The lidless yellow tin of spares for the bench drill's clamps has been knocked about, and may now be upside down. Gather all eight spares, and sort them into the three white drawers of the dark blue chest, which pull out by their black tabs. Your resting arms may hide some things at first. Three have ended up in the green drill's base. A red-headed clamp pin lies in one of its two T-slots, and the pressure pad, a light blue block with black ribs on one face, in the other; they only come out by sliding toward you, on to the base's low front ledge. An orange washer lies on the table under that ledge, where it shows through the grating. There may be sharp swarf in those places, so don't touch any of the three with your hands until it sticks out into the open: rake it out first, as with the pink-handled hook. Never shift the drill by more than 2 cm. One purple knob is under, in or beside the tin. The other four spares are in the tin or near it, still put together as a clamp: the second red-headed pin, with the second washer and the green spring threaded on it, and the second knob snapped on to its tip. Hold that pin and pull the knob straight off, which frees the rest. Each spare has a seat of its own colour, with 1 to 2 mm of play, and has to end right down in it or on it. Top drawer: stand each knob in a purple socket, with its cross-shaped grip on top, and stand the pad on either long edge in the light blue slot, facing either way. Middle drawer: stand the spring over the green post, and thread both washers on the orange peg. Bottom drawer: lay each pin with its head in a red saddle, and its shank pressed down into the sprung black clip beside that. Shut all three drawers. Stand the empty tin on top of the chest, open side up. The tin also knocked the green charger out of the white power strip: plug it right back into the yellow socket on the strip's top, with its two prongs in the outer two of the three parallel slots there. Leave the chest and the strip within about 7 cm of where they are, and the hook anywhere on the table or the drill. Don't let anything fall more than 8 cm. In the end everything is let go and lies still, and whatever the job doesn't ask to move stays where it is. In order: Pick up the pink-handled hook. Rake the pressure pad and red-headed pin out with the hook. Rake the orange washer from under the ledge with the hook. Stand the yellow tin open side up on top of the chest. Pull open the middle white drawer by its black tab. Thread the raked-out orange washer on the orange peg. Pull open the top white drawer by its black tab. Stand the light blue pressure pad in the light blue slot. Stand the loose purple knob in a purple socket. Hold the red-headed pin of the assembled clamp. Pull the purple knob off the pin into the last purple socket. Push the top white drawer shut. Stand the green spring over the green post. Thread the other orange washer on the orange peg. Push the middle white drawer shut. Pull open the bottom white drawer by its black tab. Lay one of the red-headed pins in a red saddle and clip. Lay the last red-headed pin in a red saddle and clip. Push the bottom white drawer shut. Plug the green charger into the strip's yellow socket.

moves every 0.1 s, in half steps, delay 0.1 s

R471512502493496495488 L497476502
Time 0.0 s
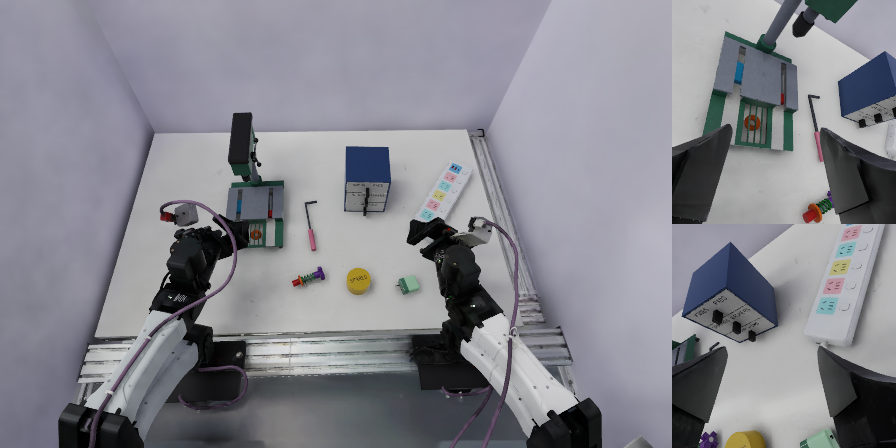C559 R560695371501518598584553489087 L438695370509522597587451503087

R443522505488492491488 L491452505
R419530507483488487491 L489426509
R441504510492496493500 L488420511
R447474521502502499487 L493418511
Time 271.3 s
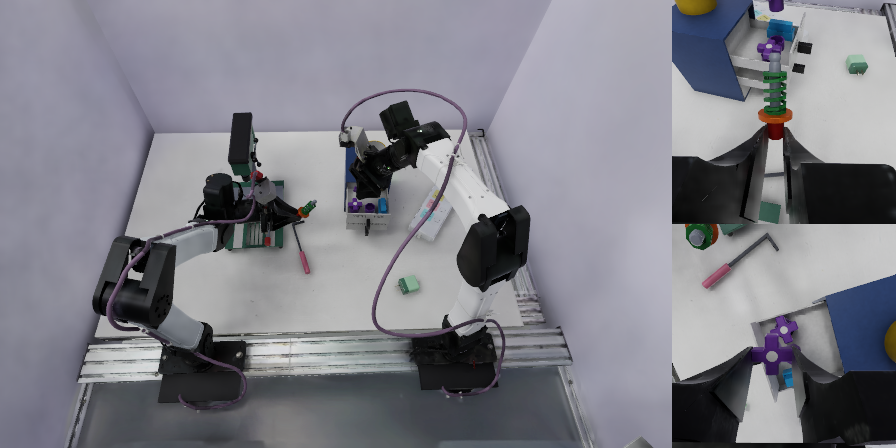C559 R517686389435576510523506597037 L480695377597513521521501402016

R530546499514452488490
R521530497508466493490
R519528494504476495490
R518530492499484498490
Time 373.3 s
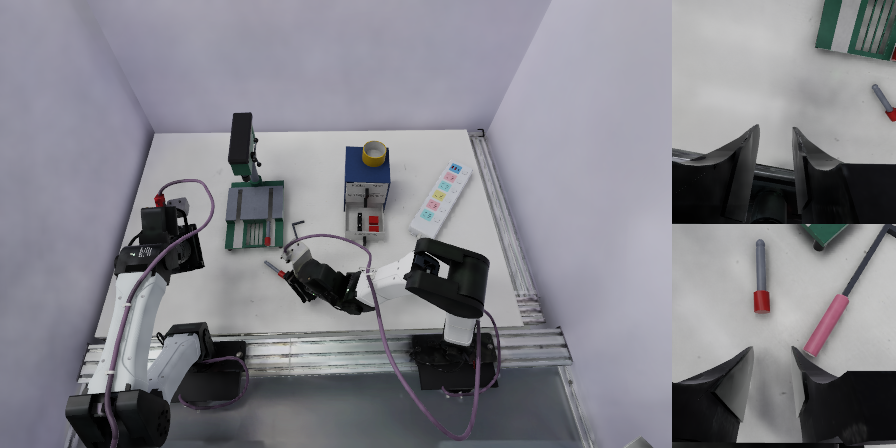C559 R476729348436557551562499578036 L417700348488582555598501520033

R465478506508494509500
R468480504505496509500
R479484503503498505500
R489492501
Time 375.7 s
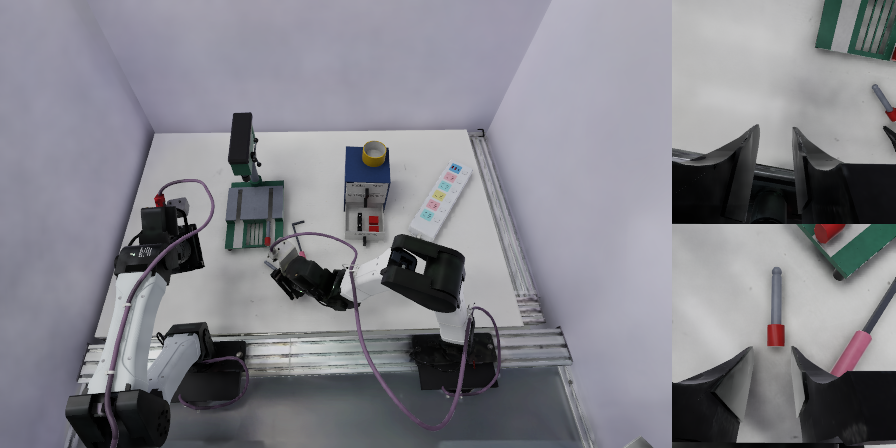C559 R466733351433555549559499581036 L417700348488582555598501520033

R481494527504502507500
R487494521
R493494520
R498494517
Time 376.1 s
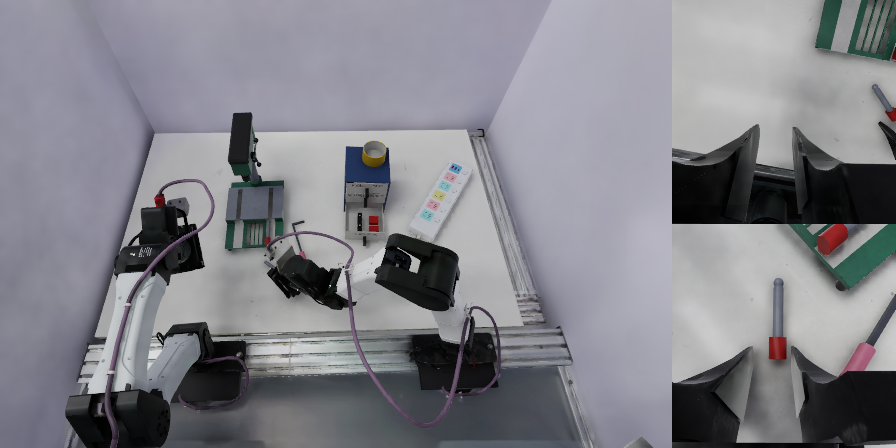C559 R464733352432554550559500581036 L417700348488582555598501520033

R498494517
R498494517
R498494517
R497494515
R496494509
R495494503
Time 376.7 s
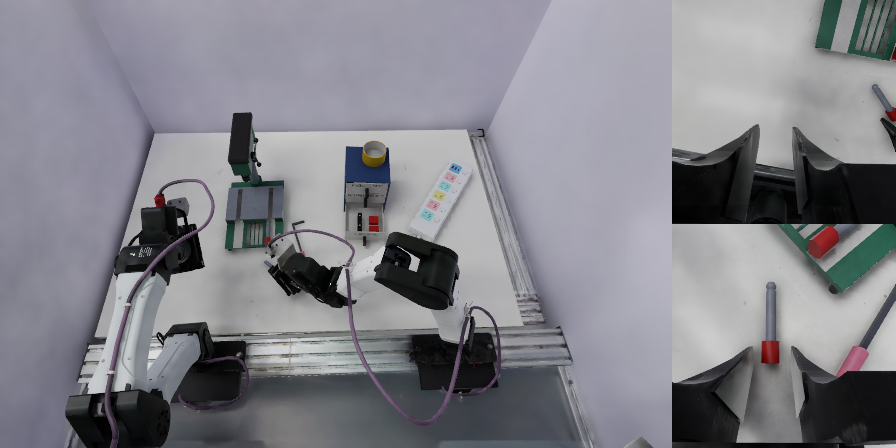C559 R464733354432553551560499580036 L417700348488582555598501520033

R495494499
R496494498
R497496499
hold
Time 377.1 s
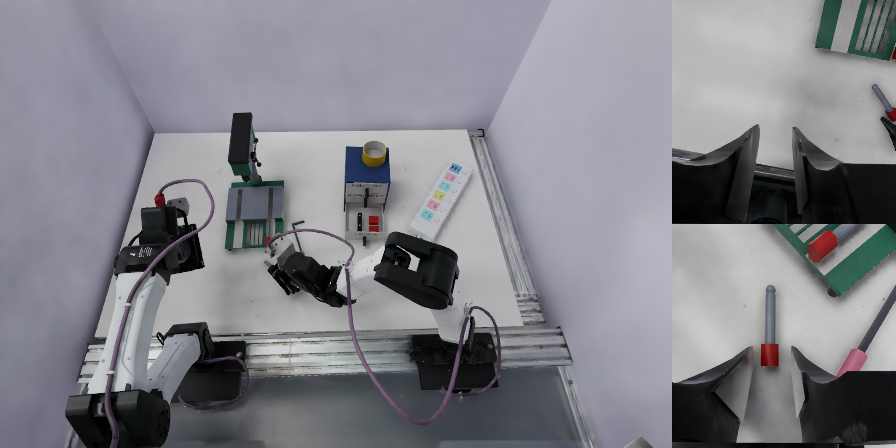C559 R464732354432552551559500581036 L417700348488582555598501520033

hold
R500498496
R500498496498498501500
R500498496
R500498496
R501498497
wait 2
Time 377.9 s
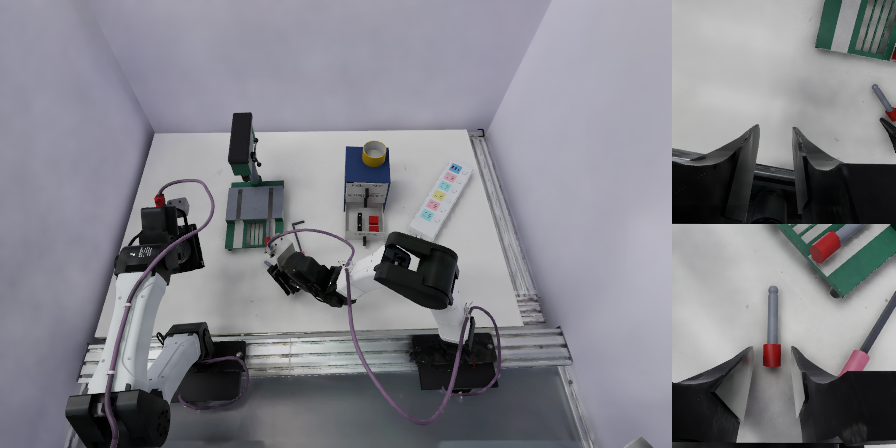C559 R464732354431553550559500581036 L417700348488582555598501520033

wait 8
R502498499500500500464
R502498499500500500464
R502498499500500500475
R502498499500500500486
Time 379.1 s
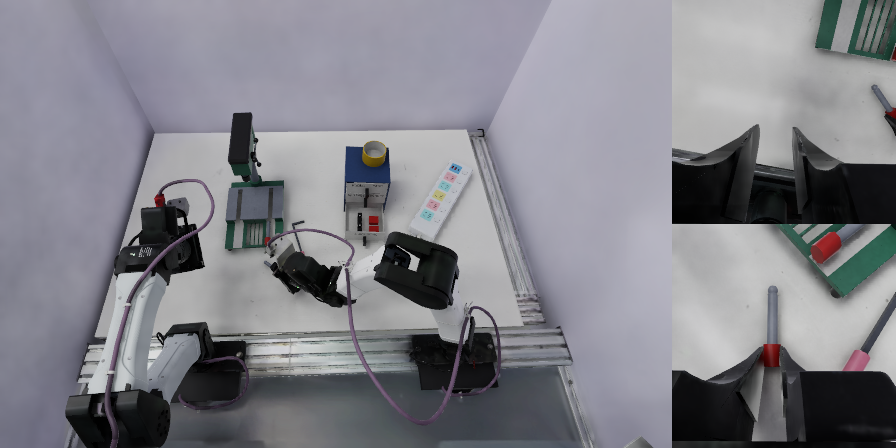C559 R464732354431553550559500581015 L417700348488582555598501520033

R502498499500500500486
R502498499500500500486
hold
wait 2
R503504498
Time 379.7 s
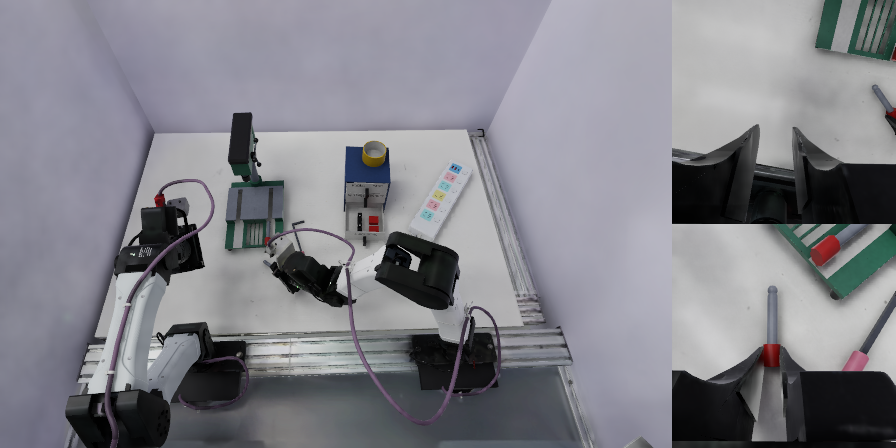C559 R463731354431552550559500581015 L417700348488582555598501520033

R504504500
R503504498
R504504500
R502502499
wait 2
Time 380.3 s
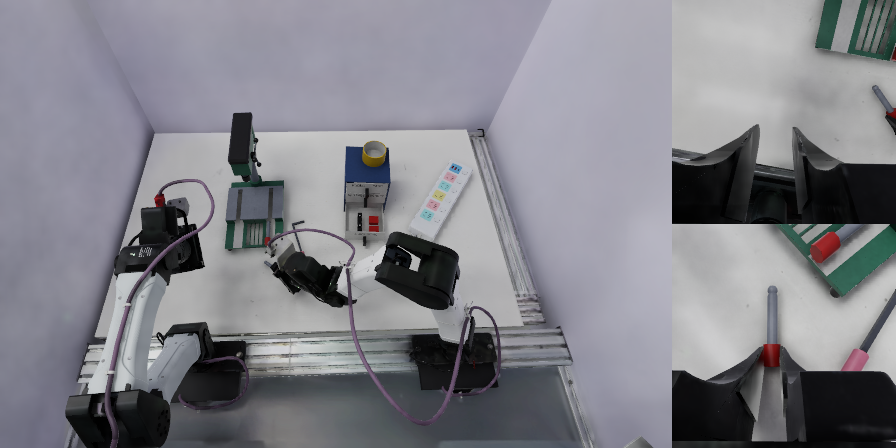C559 R464732354431553550559500581016 L417700348488582555598501520033

hold
R501476502
R503450501
R526424517503492498490
R545410534503486498490
R564428548504480495490
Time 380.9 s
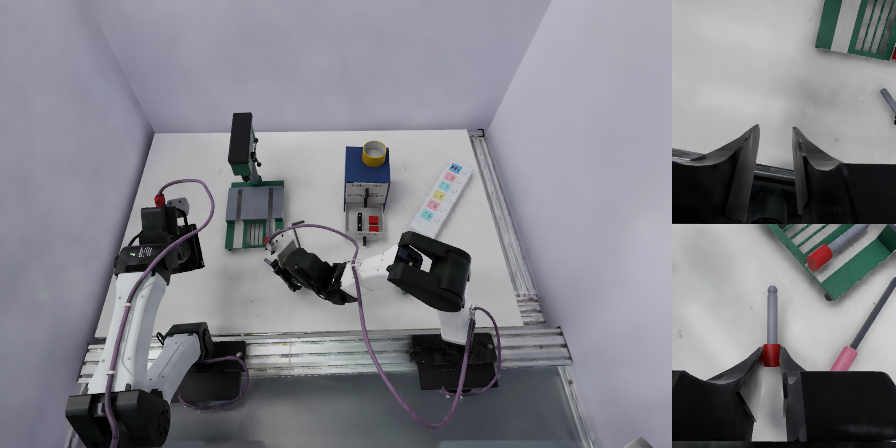C559 R466721355429551549557501582016 L417700348488582555598501520033

R578460552505478488490
R580492540502472483490
R555514515499474482490
R554512513501470486490
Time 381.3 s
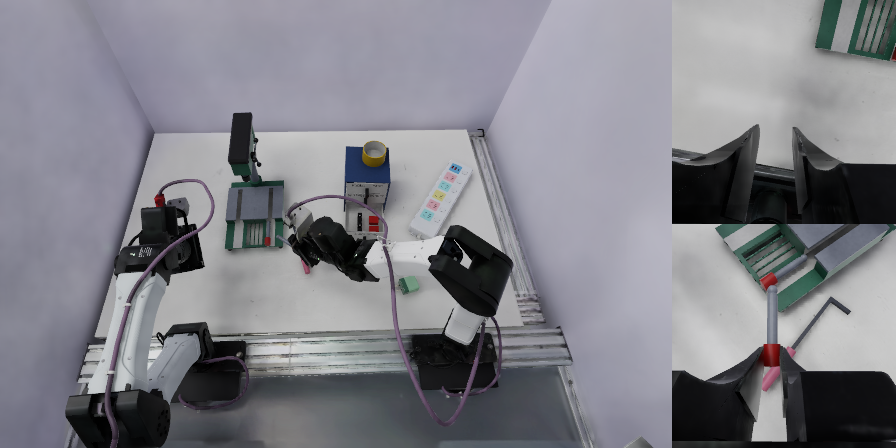C559 R478712366427551546553497585016 L417700348488582555598501520033

R556504517503468489490
R570498529503466489490
R555496528502474492490
R552498523502472492490
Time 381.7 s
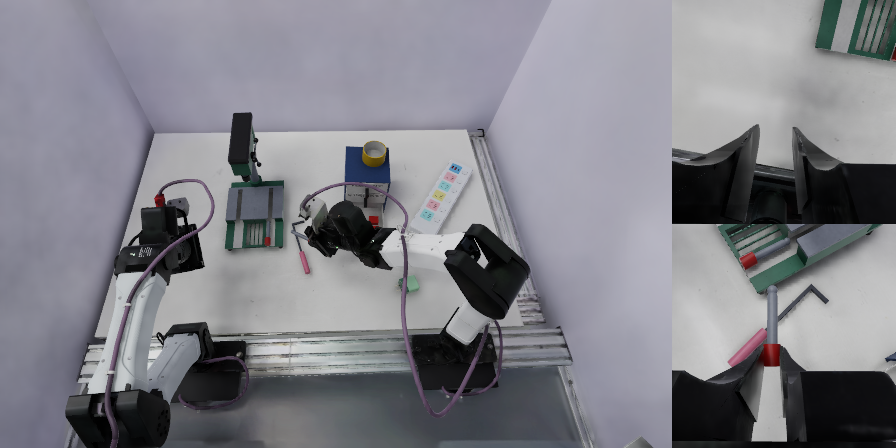C559 R488711372425553541545495589016 L417700348488582555598501520033

R549502518502466492490
R561500527502464492490
R550496527504472495490
R545492527505470497490
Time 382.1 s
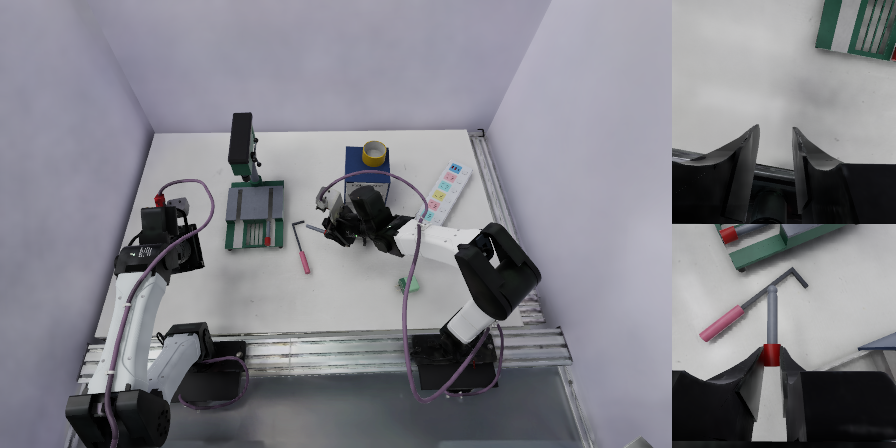C559 R499712377424556534536493593016 L417700348488582555598501520033

R539486528506464499490
R550482539506462499490
R541482539504470500490
R541498532503468498490
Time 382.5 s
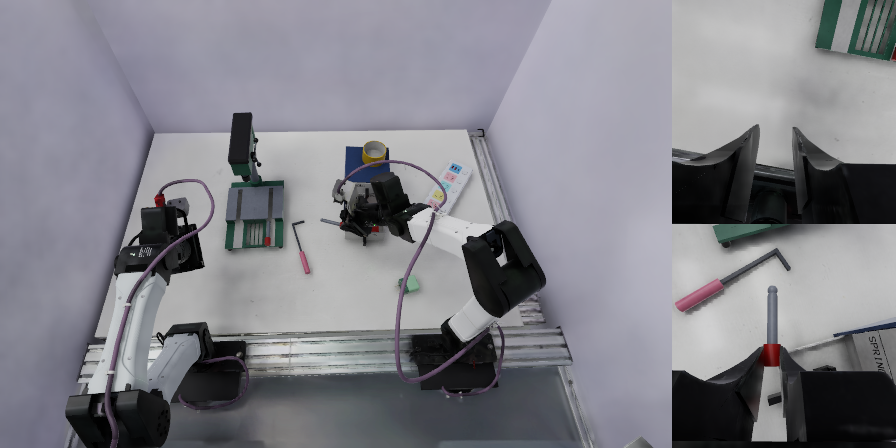C559 R509709383422555529527489596016 L417700348488582555598501520033

R542516525498464497490
R555526531497462495490
R546522529496470498490
R543526524497470499490
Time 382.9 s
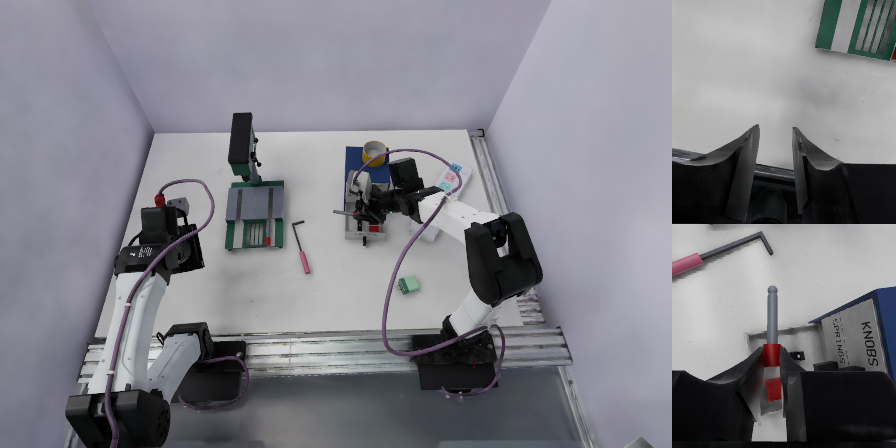C559 R518710390421558522517486598016 L417700348488582555598501520033

R533530513496468500490
R535534517496470500490
R536532519494474501490
R526526508495478503490
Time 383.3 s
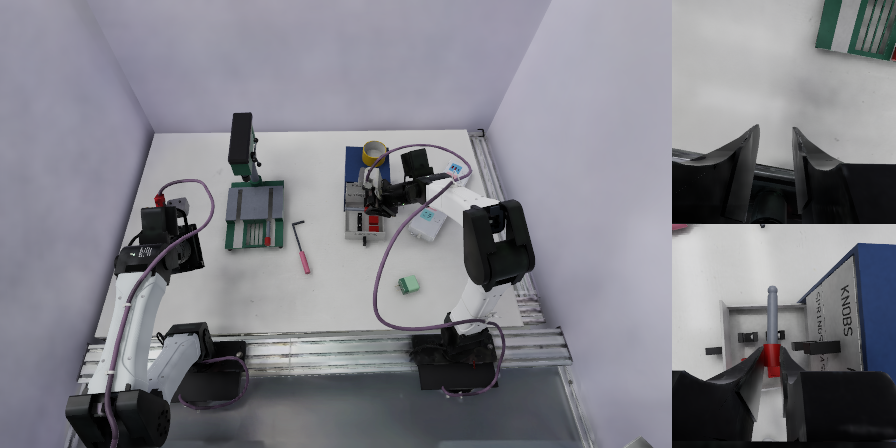C559 R525714394421560515507484599016 L417700348488582555598501520033

R512524500494480506490
R503526498492484507490
R501526497492488507490
R498520501491492508490
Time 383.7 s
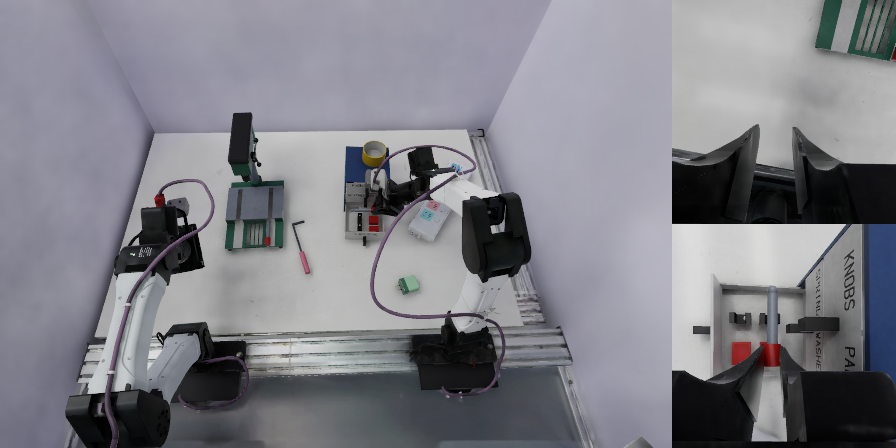C559 R528717395421561511501484599016 L417700348488582555598501520033

R496518500492494509490
R496520500492496509490
R496524500492496509490
R496528500492496509490
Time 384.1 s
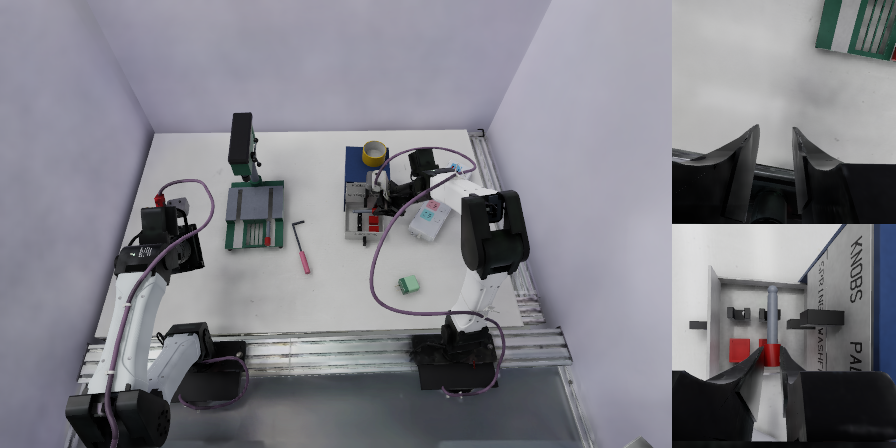C559 R528718395421561511500483599016 L417700348488582555598501520033

R495528499491496508490
R494526497491496508490
R493522492491496508490
R493520492491496508490
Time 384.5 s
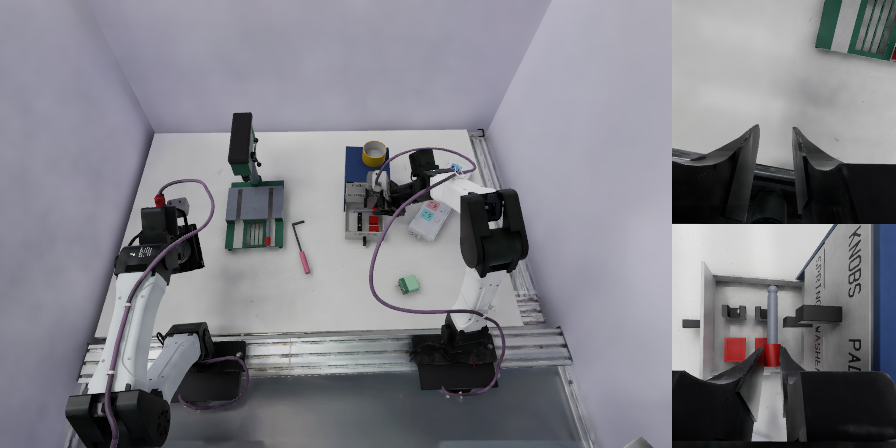C559 R529719396421560511501483598016 L417700348488582555598501520033

R492520491489496509490
R494522490489496509490
R495520491490496506490
R496510493493498504490
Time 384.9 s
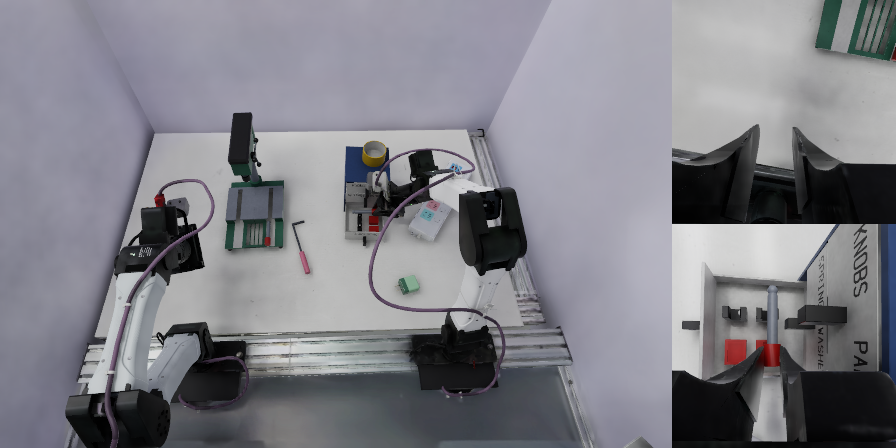C559 R528721396420559509500486599016 L417700348488582555598501520033

R495500496
R496494498
R499494498
R499496498
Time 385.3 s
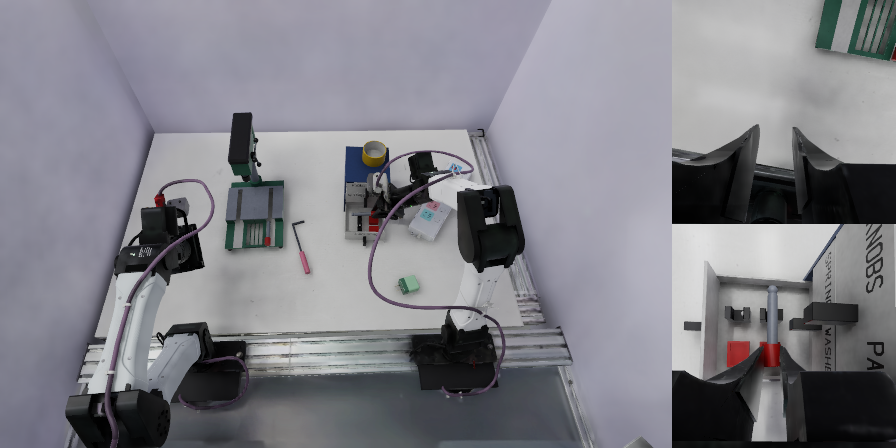C559 R528722395419558507500487599016 L417700348488582555598501520033

hold
R501496502
R499496503
R499496503
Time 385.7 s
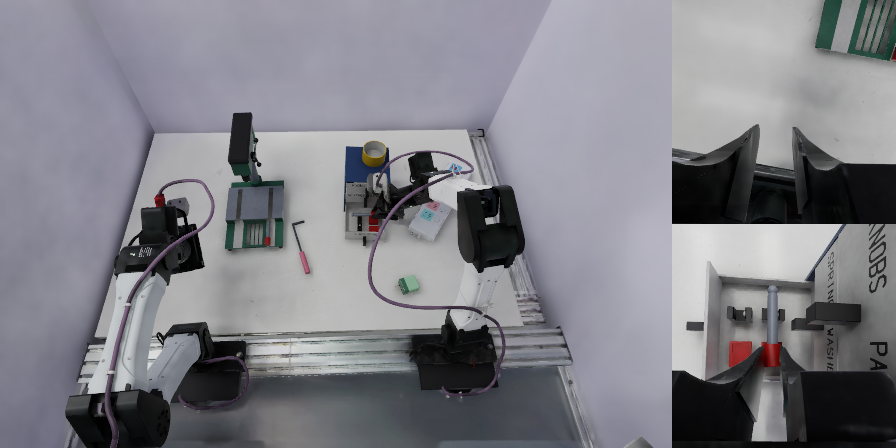C559 R528722395419558507500488599016 L417700348488582555598501520033

R499496503
R500496504
R500498504
R502500503
R502500503
R502498503
R502506503
R502512503
R502518503
R502524503
R502530503
R503538501
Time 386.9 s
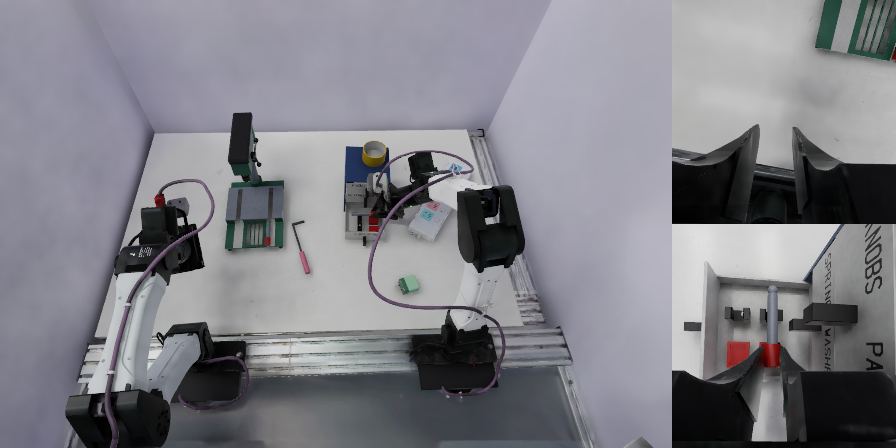C559 R528722396419558508500486599016 L417700348488582555598501520033

R502538496
R507540492495502496490
R508540486493502495490
R509540483492502493490
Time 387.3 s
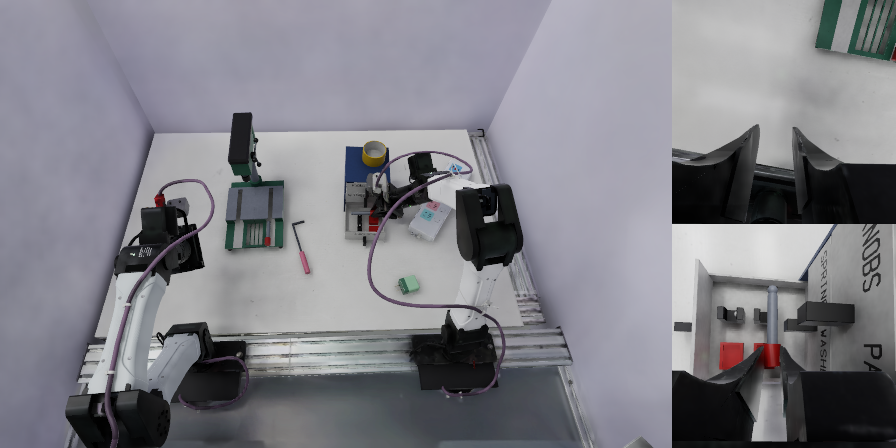C559 R528723397419557509500485599016 L417700348488582555598501520033

R509540483492502493490
R509540483492502493490
R510534485493500504490
R508530486495500512490
R508530486495500512490
R505528485494500510490
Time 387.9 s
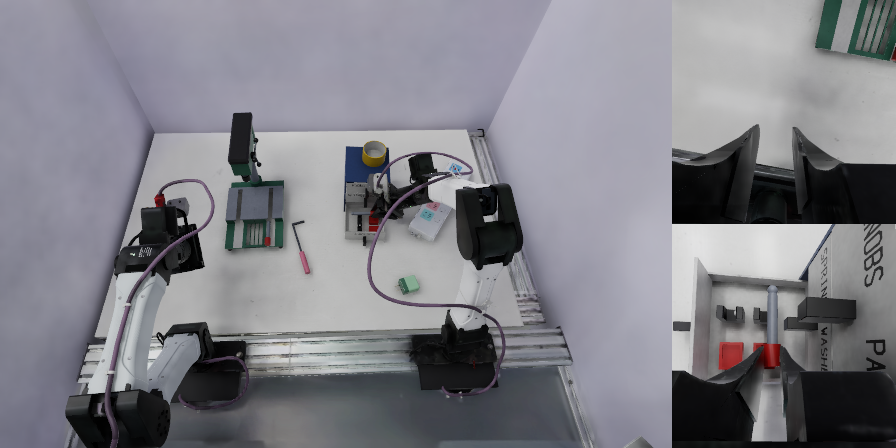C559 R528723397417555509501485599016 L417700348488582555598501520033

R502526487494500506490
R501526486495500503490
R502526483494500501490
R502526483492500502490
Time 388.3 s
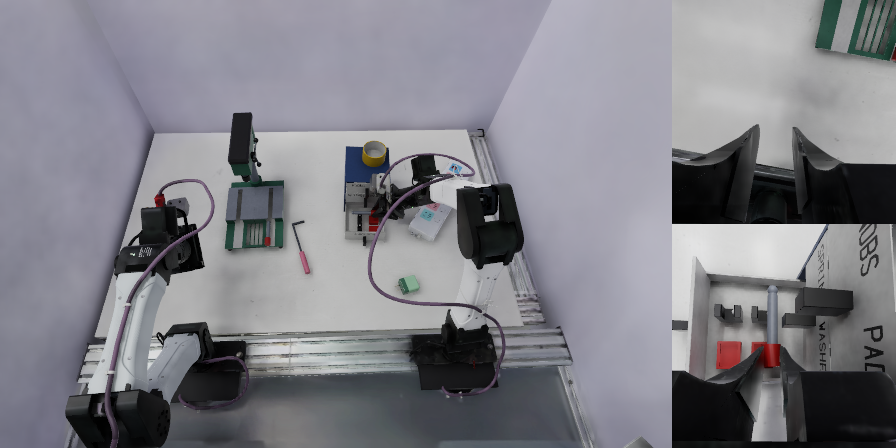C559 R528724397416553509501484599016 L417700348488582555598501520033

R503524485492500502490
R504524486493500499490
R506522490494500497490
R507512496
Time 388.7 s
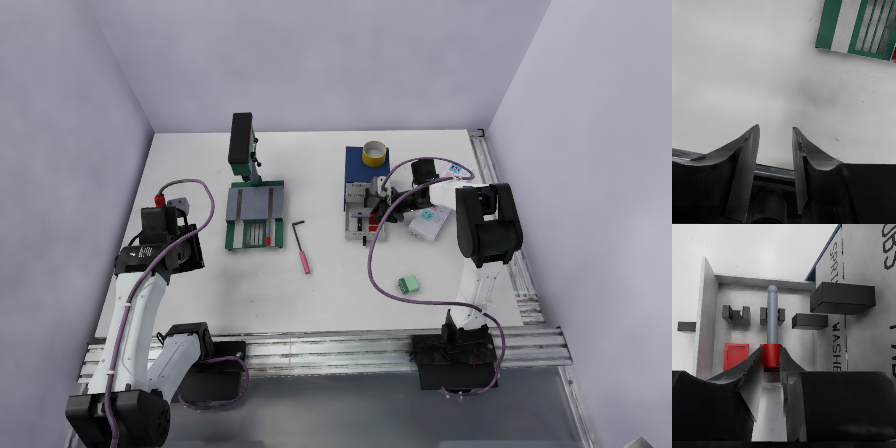C559 R528726395414551507500486599016 L417700348488582555598501520033

R506506499
R506506499
R506504499
R506504499
R505504501
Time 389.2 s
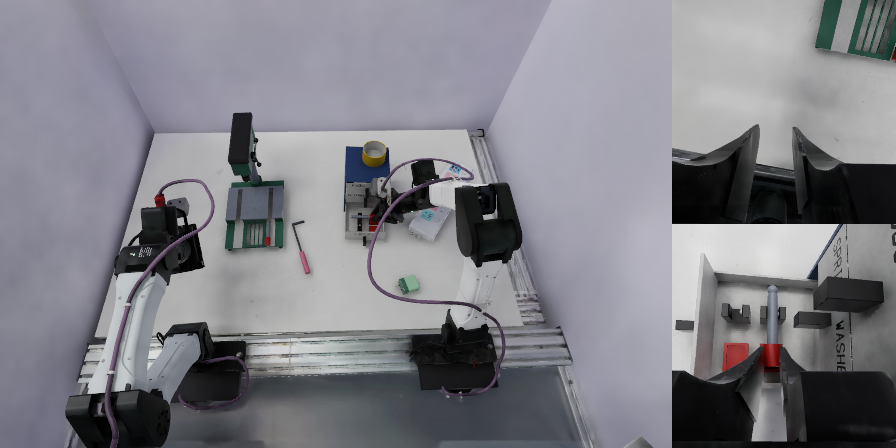C559 R528726395414551507500486599016 L417700348488582555598501520033

R504504500
R504502500
hold
hold
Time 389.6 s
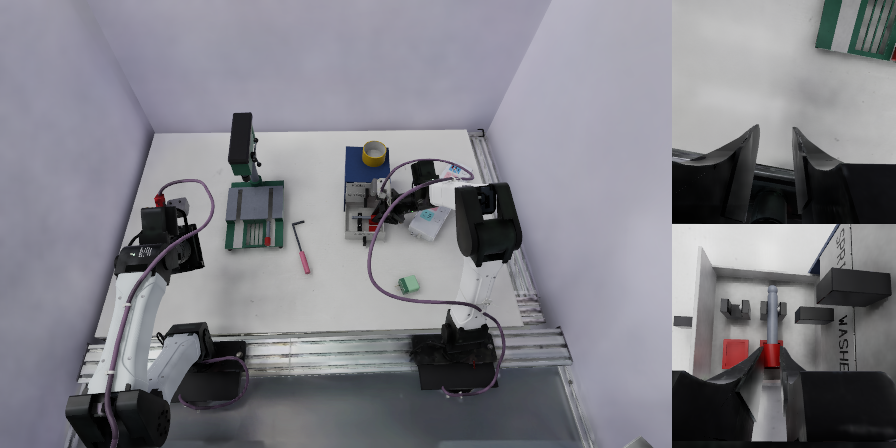C559 R528727395416553507500487599016 L417700348488582555598501520033

R498496501
R498496501
R498496501
R498496501
R498496501
R495500499
R489502497502496499490
R489502497
R489502497
R489502497
R492502498
R492502498
R492502498
R492502498
R495502499
R495502499
R496502500
R496502500
R496502500
R496502500
R496502500
R496502500
R496502500
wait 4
R497502499498500501514
R497502499498500501508
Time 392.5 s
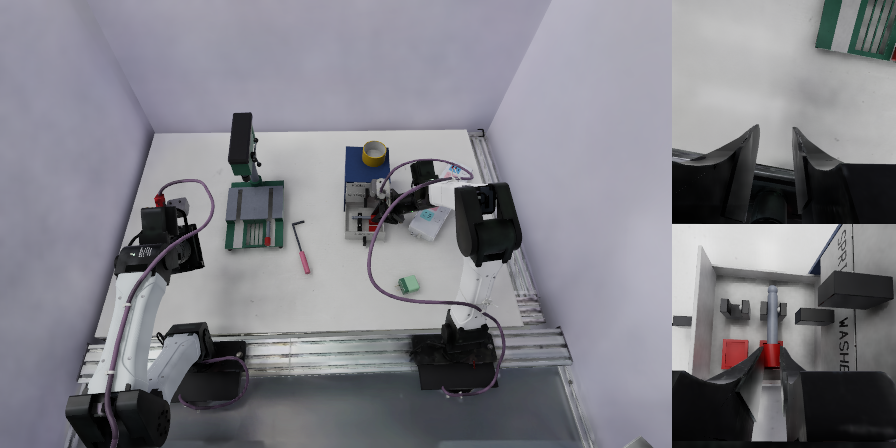C559 R528727395416554507499486599016 L417700348488582555598501520033

R497502499498500501508
hold
R507496505
R507496505
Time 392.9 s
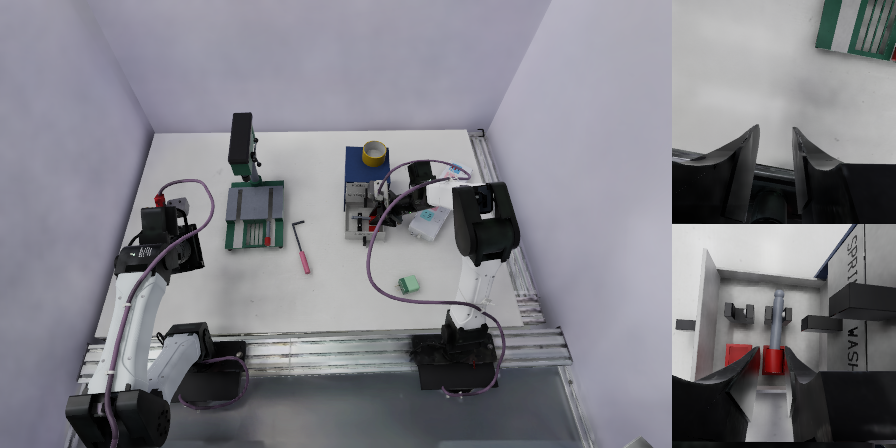C559 R527728394416554505498486599024 L417700348488582555598501520033

R506496503
R521476504
R533456502498506501500
R525428483499514503500
R513400467502522503500
R483382443506534506500
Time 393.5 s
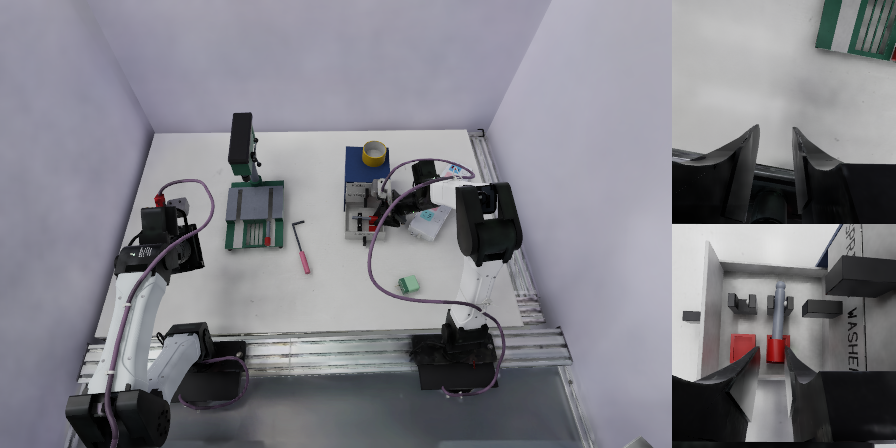C559 R530724393417555508502490599024 L417700348488582555598501520033

R465382430505544509500
R446406437503552510505
R434424457503556510505
R452444488503550510500
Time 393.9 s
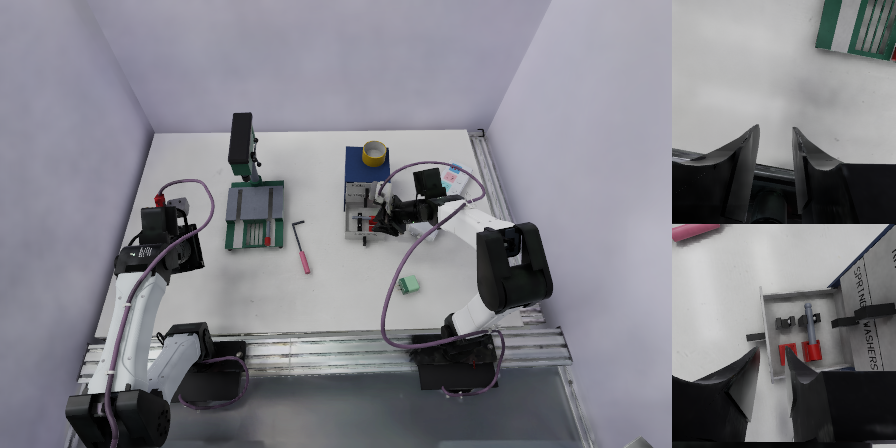C559 R524711378420555522520490598028 L417700348488582555598501520033

R452452497504554511500
R449454499505558513500
R459458500507548512500
R443452498510550513505
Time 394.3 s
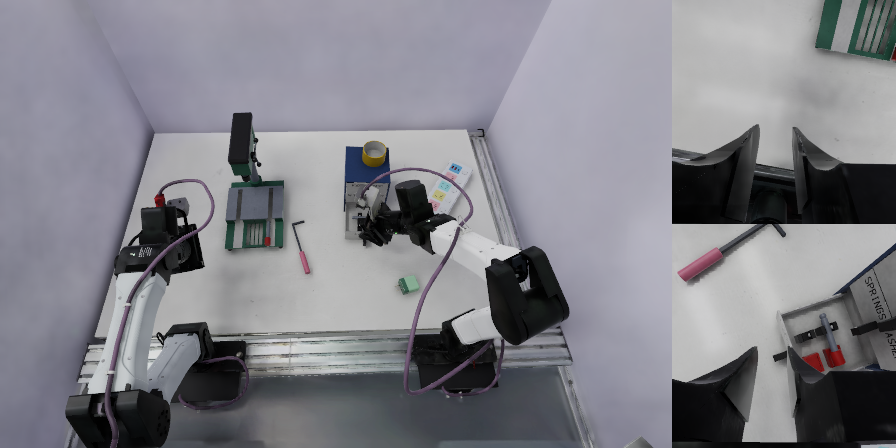C559 R515710372425557534538493592028 L417700348488582555598501520033

R443450505511558515505
R456458507512550514500
R444460499512552516500
R446460510513558518500
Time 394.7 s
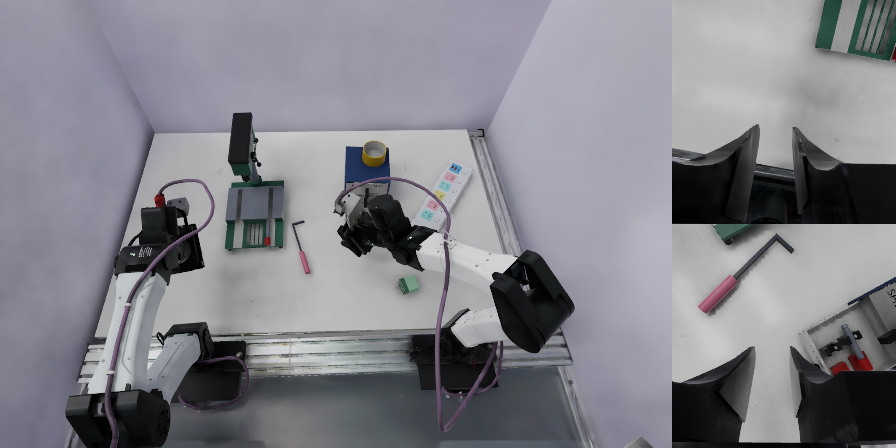C559 R506708368432558546552493585033 L417700348488582555598501520033

R454460517513554518500
R437464511511552519500
R430456522512558521500
R432442530516554523500
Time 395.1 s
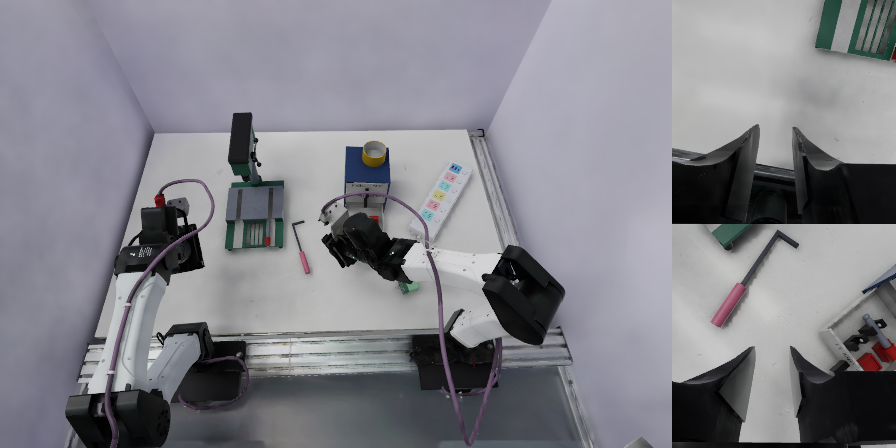C559 R499712365445560558568492572033 L417700348488582555598501520033

R419444523517552525507
R423454523514556524507
R429458524513554523505
R423468519510552522500
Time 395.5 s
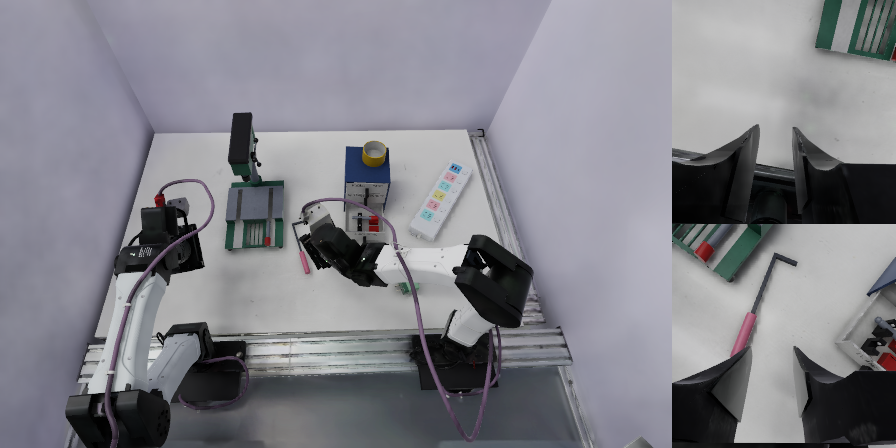C559 R486712365456557569581491558040 L417700348488582555598501520033

R427476517509554520500
R428478518509552520500
R426488519508550518500
R430494519510548517500
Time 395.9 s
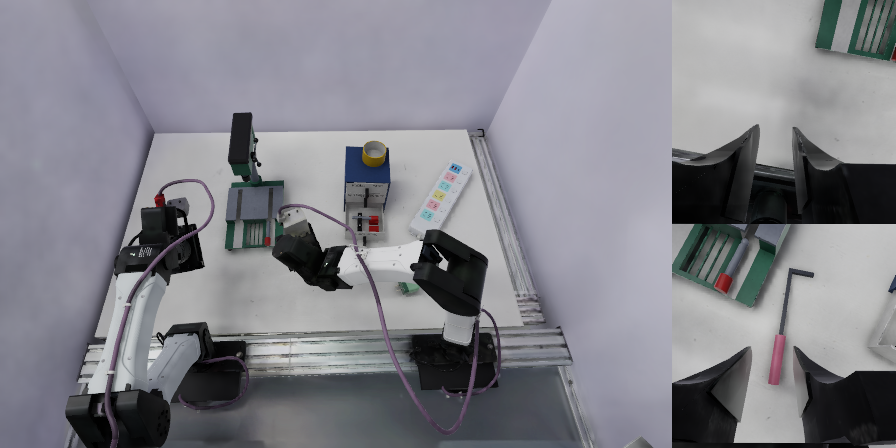C559 R474715365468555577590493543040 L417700348488582555598501520033

R432496522509548516500
R449490520509540516500
R462488517510534513500
R471484519510530513500
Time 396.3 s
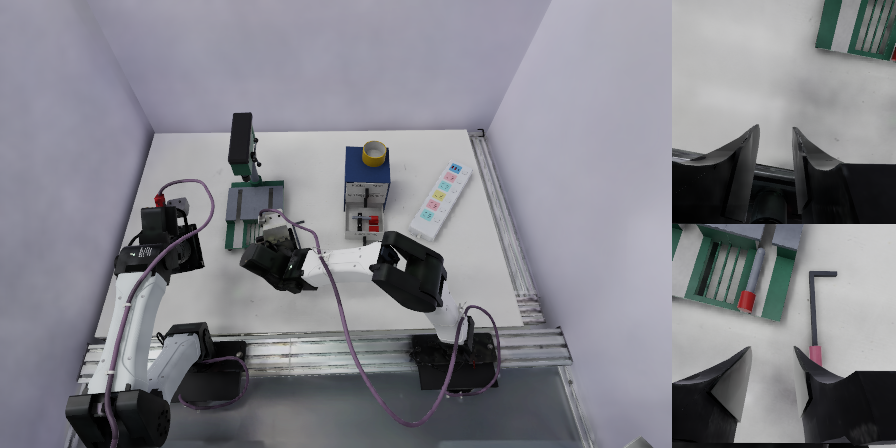C559 R464720366479555581596495528040 L417700348488582555598501520033

R466480522511526512500
R475478517510520510500
R479478512510518510500
R482474513510516510500
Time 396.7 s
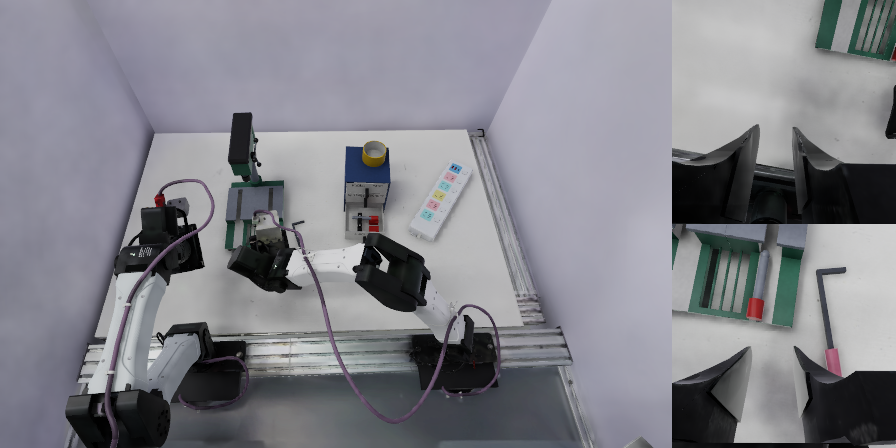C559 R461723367486555582598496520040 L417700348488582555598501520033

R476472514510514510500
R476472514512514509500
R479474512512514509500
R479474512512514509500
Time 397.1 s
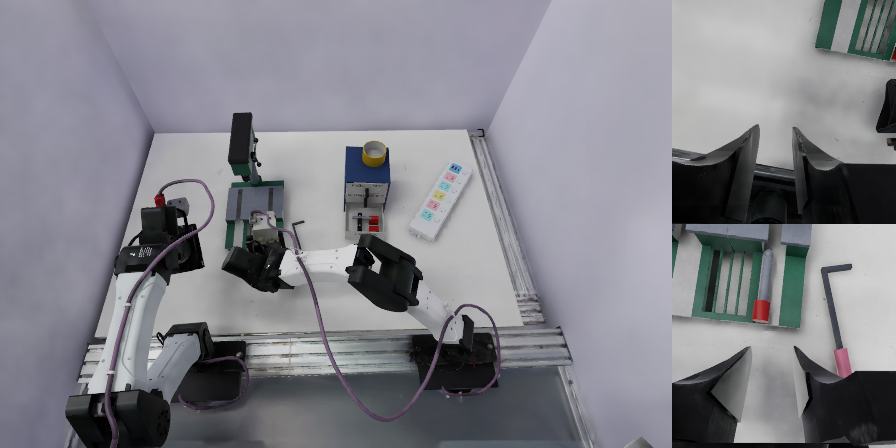C559 R458724368488555583599496516040 L417700348488582555598501520033

R479474512512512509500
R484470512512510509500
R488466511511510507500
R493464511511508507500
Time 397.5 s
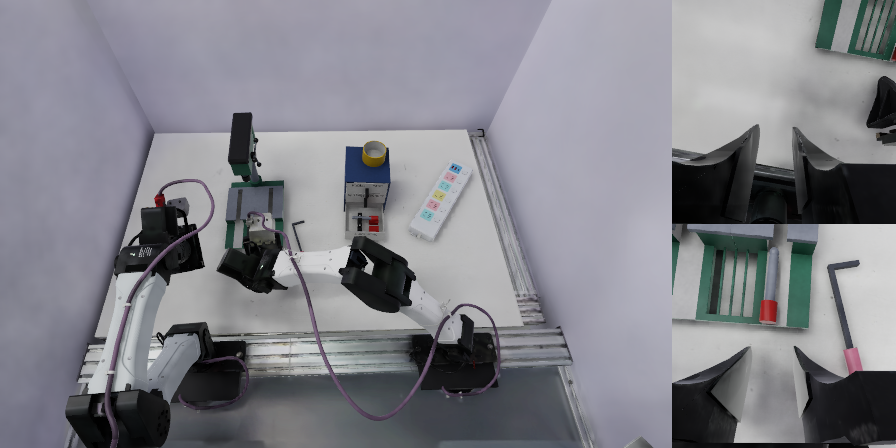C559 R457726368490555583599496514040 L417700348488582555598501520033

R490460510512508509500
R493462511512506509500
R493464511512506509500
R492464509512506509500
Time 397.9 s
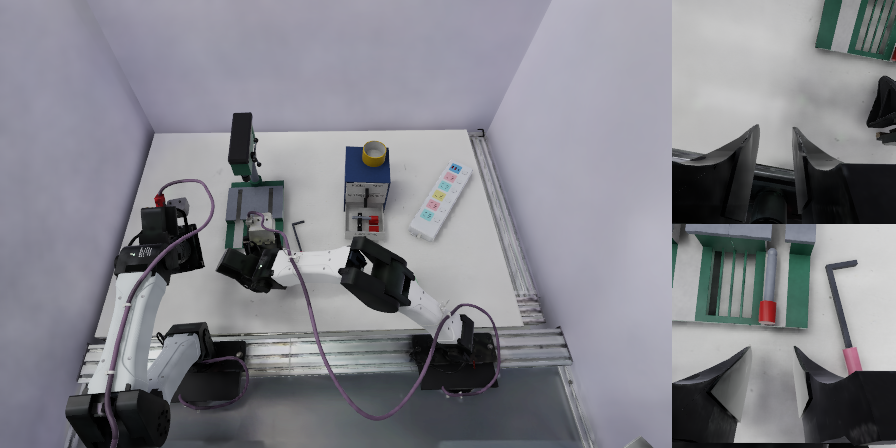C559 R457725368492554584599496513040 L417700348488582555598501520033

R489468509509504508500
R490472506507502508500
R491480505504500507500
R497488502
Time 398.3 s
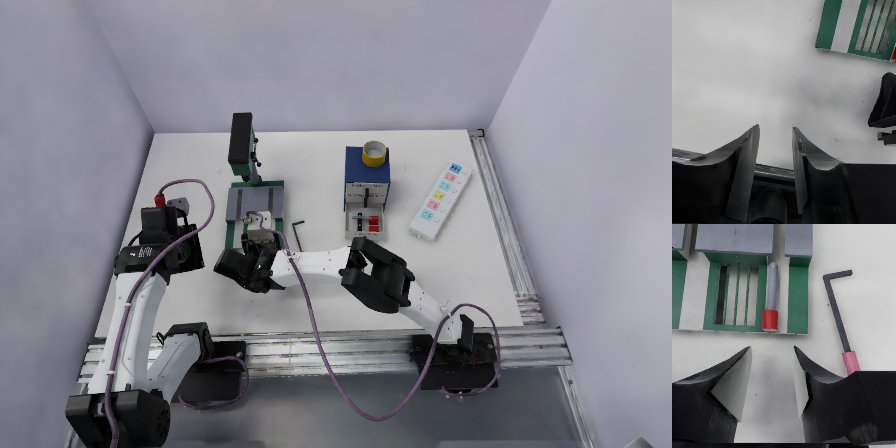C559 R455722369492550586599498511040 L417700348488582555598501520033

R498492501
R502494499
R503494498
R503496498
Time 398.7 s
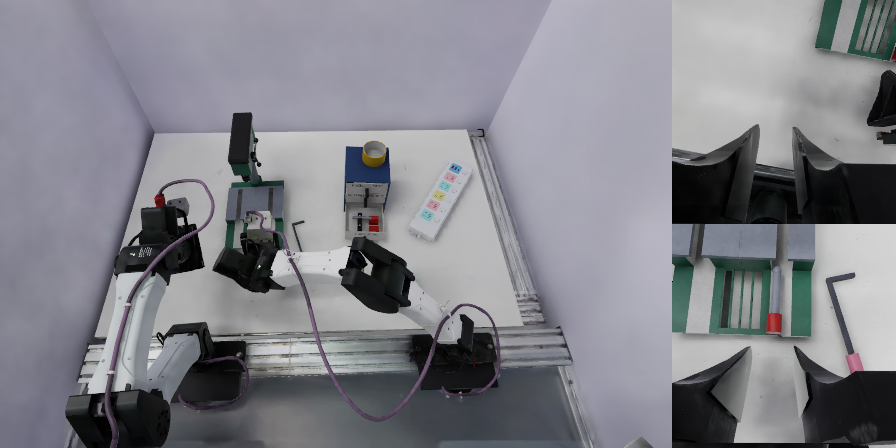C559 R455721370491550586599500510040 L417700348488582555598501520033

R503496498
R503496498
R505500497
R505504497
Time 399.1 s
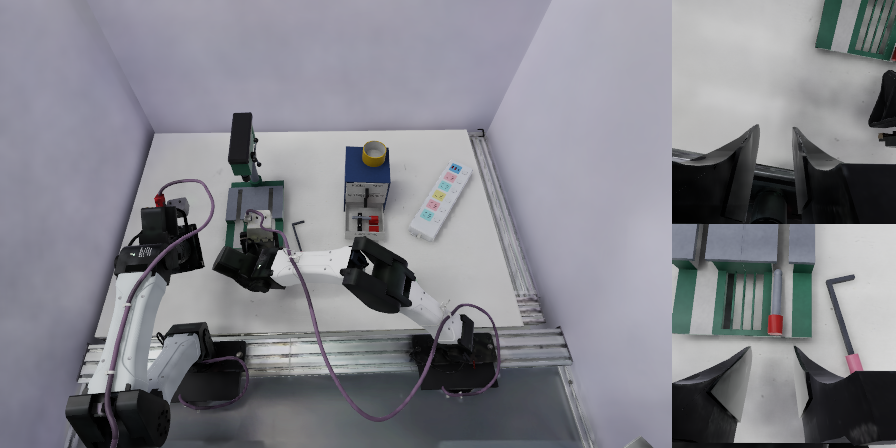C559 R454720370490549586599501510040 L417700348488582555598501520033

R505510497
R503512498
R503510498
R502510499
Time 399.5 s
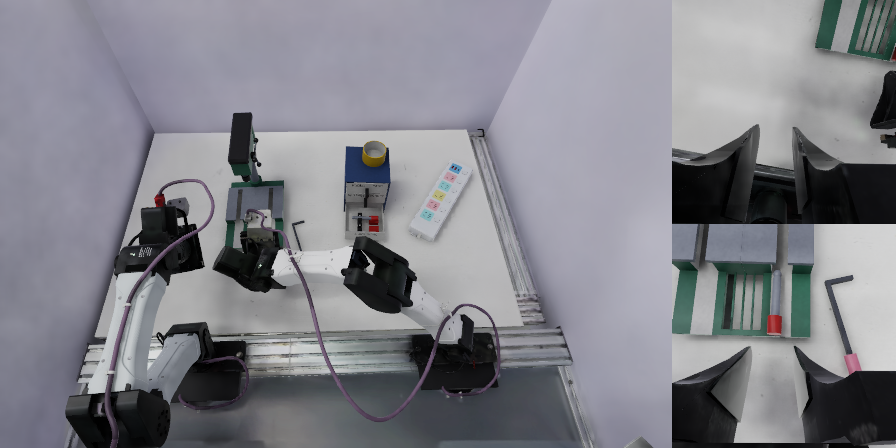C559 R455720370491550586599500511040 L417700348488582555598501520033

R502508499
R502506499
R502506499
R502516515499504498500
R500522528497506499500
R500526537497508499500
R497530539497508499500
R497532539496508498500
R497532536496506498500
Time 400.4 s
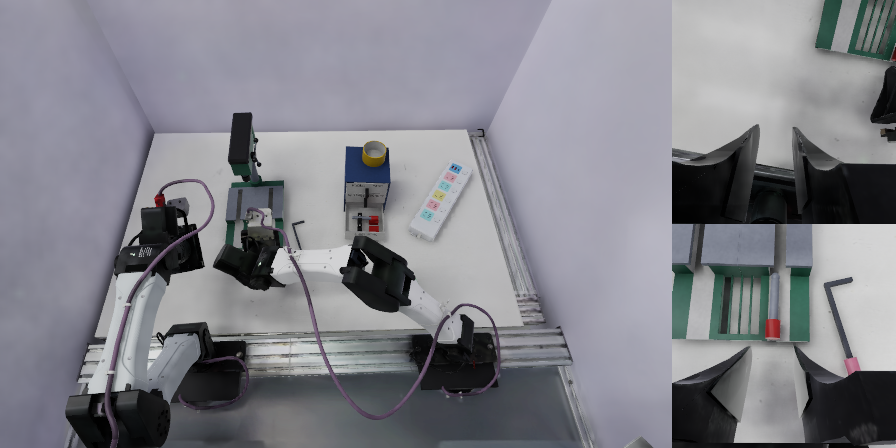C559 R455721372493550586600500509040 L417700348488582555598501520033

R496528530
R494526529
R492526530
R490526531
